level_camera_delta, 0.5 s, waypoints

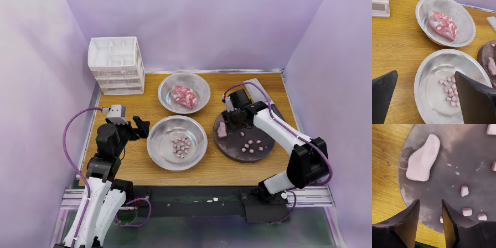R 216 846 459, -16 92 36, 91 0 41, 32. L -195 717 417, 24 25 94, 94 -30 -16, 86. Camera 965, 0 87 50, 100 0 0

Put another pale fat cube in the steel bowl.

R556530515500496500499 L500500500500500500500
